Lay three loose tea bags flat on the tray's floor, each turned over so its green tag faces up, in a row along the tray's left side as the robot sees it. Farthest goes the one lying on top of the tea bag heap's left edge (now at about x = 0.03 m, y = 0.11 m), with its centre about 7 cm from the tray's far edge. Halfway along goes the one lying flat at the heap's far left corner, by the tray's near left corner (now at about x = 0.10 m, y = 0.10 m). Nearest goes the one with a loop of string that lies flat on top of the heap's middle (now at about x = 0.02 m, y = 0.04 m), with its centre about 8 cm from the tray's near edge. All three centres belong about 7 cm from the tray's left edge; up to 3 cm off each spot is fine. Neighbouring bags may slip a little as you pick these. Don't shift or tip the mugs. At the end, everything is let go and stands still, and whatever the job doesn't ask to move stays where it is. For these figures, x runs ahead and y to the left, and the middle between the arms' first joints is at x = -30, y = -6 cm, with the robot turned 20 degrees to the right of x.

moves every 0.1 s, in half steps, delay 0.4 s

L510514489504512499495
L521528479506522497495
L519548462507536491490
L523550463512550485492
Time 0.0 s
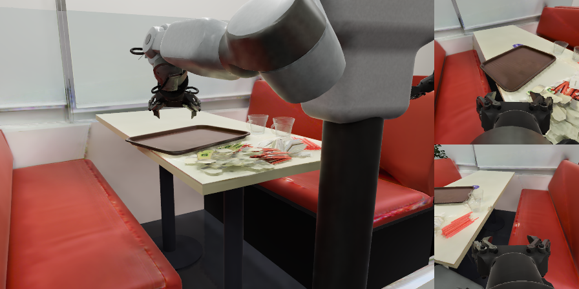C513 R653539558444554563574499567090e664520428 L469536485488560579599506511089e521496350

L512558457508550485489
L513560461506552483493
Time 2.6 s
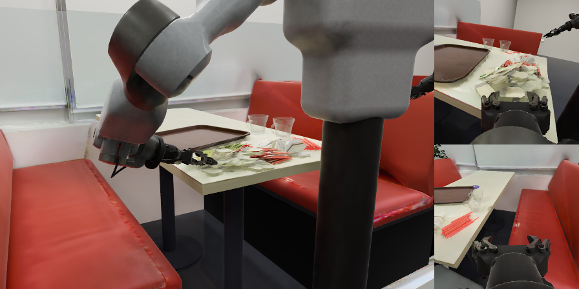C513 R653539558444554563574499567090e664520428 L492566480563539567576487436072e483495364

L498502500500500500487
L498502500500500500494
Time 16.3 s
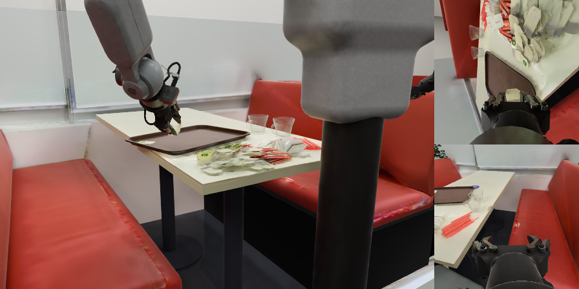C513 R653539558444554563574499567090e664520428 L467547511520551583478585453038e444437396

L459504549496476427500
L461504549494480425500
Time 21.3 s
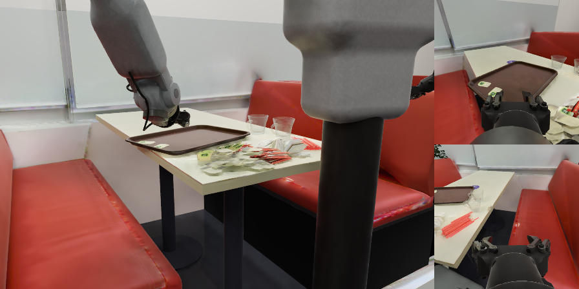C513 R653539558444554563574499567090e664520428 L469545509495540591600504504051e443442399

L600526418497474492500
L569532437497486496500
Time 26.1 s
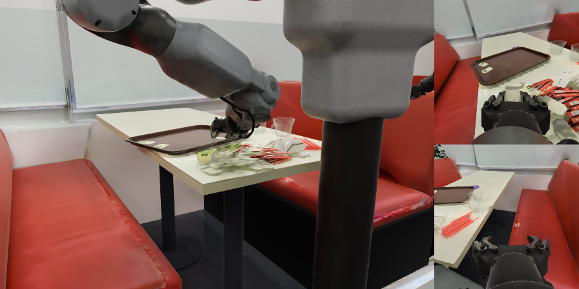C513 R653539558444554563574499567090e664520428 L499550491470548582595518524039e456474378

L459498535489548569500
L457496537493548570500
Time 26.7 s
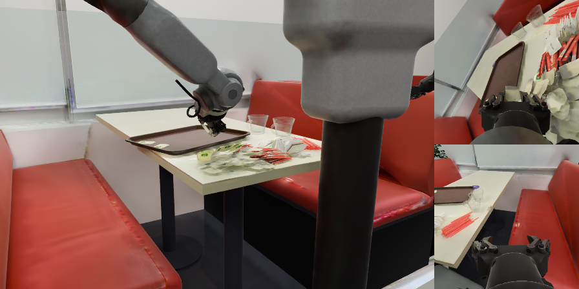C513 R653539558444554563574499567090e664520428 L490546503485543589555578471039e446459390

L453508534501546571500
L453506536505546569500
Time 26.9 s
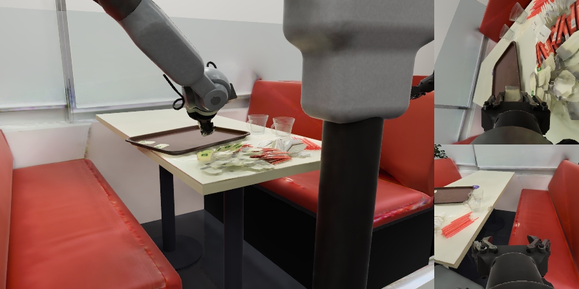C513 R653539558444554563574499567090e664520428 L487546507491542590527588462039e445456392

L453510536507544570500
L453512536507544570500
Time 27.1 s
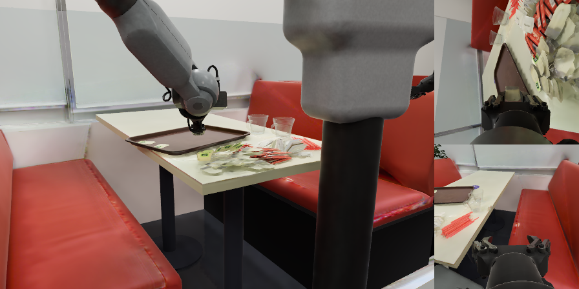C513 R653539558444554563574499567090e664520428 L484546510497540592496591460039e445454392

L455516534509544570500
L453518536513544570500
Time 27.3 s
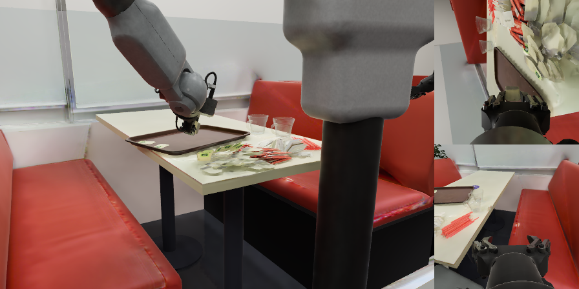C513 R653539558444554563574499567090e664520428 L480547514504539592466587465039e444454393

L455524532515544569500e516564486
L453526532517542567500e518568488
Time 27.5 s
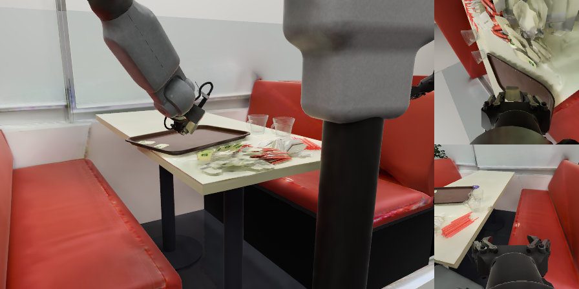C513 R653539558444554563574499567090e664520428 L477548517511538592439575475039e445455392

L452540530516538563500
L453550534516536559500
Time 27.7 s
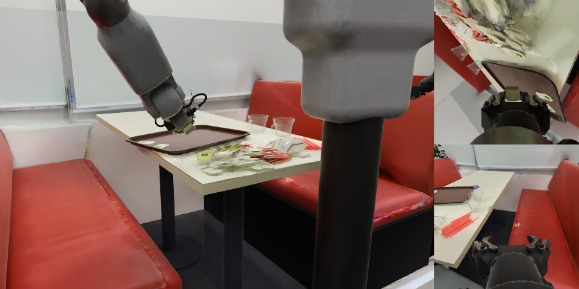C513 R653539558444554563574499567090e664520428 L474549521517538591418557491039e445459391

L460554527510520534500
L465554520503504510500
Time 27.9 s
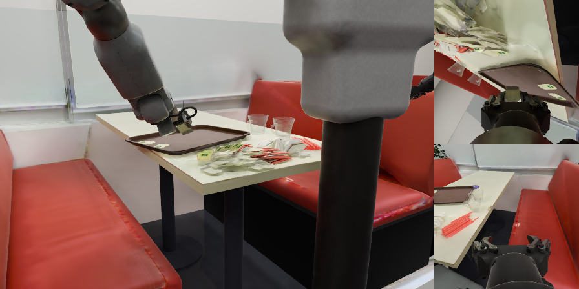C513 R653539558444554563574499567090e664520428 L471551524524538590407534510039e447465390

L481540510
L487528504
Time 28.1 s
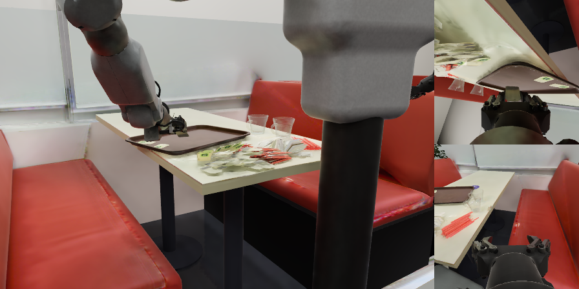C513 R653539558444554563574499567090e664520428 L468555527529538588404511527039e449473390

L494514501
L498508500
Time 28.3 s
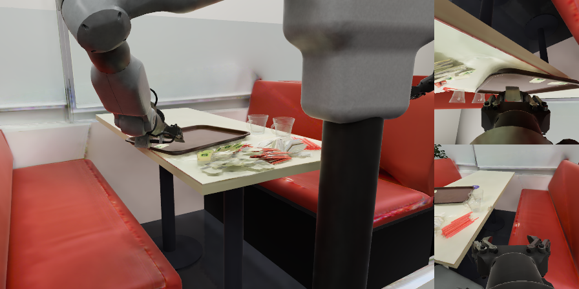C513 R653539558444554563574499567090e664520428 L465560530530538588405501532039e451481392

L498504498
L498504498
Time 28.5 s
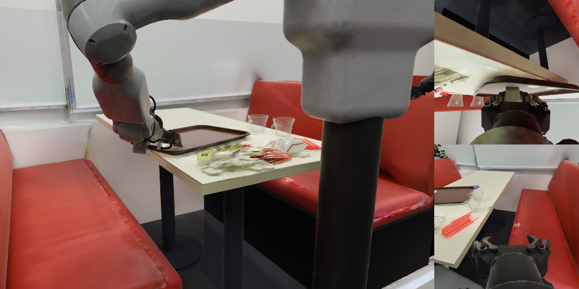C513 R653539558444554563574499567090e664520428 L463564531530538588405500532039e452484393

L498504498
L498504498
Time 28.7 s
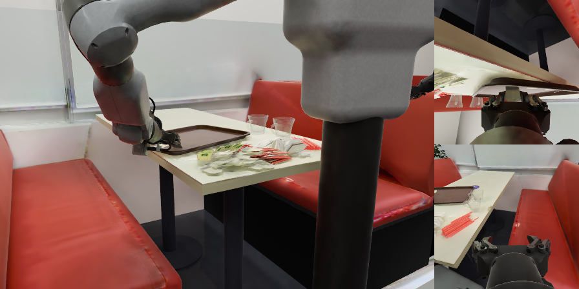C513 R653539558444554563574499567090e664520428 L463565531530538588405500532039e452485393

L498504498
L498504498
L498504500
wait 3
L500502498498500500514
L500502500498500500513
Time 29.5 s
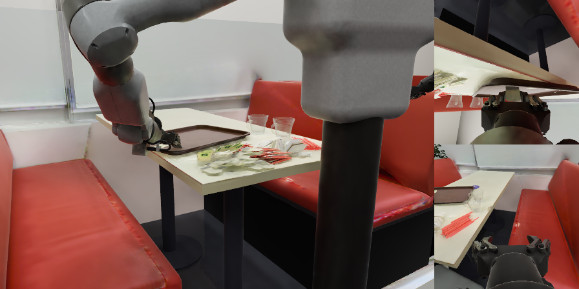C513 R653539558444554563574499567090e664520428 L463565531530538588405500532039e452485393

L500498502502500500509
L502494502
L502496502
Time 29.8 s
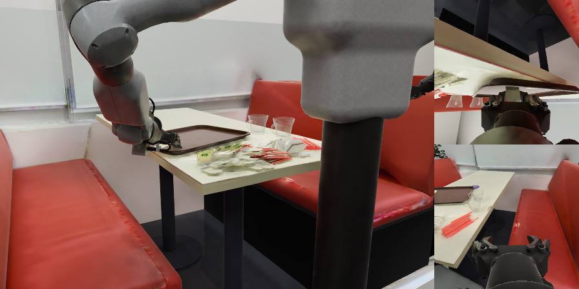C513 R653539558444554563574499567090e664520428 L462565531530538587405500532040e452485393

L502496500
L502496500
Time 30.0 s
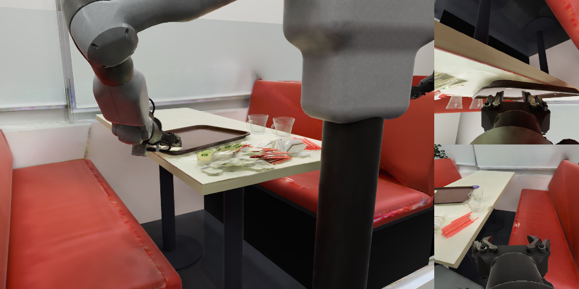C513 R653539558444554563574499567090e664520428 L462566531530539587405500532050e452485393

L501478494
L498460488
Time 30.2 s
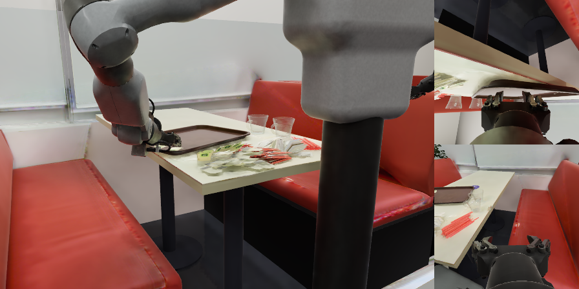C513 R653539558444554563574499567090e664520428 L462566531530538587405500532050e452485393

L492440473500500500516
L489428458500500500516
L489430446500502500531
L492438438500502500523
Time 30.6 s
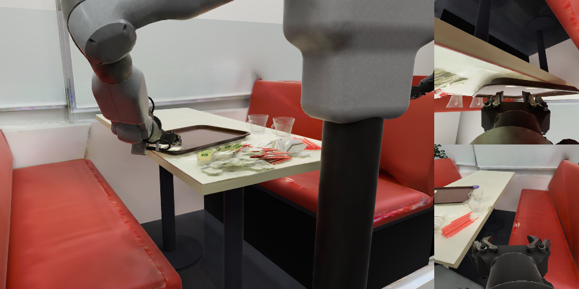C513 R653539558444554563574499567090e664520428 L462563530530538587405500532050e451482392

L493460447498502502517
L498478457496502499507
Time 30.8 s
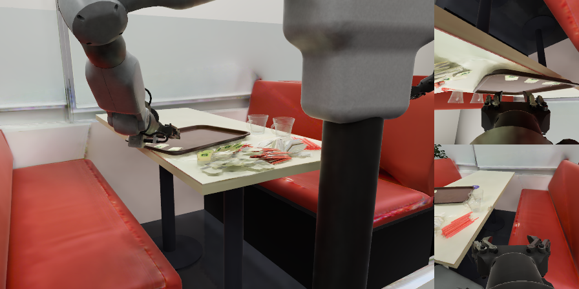C513 R653539558444554563574499567090e664520428 L460557526529538588405500531059e449473391

L501494476
L501502490
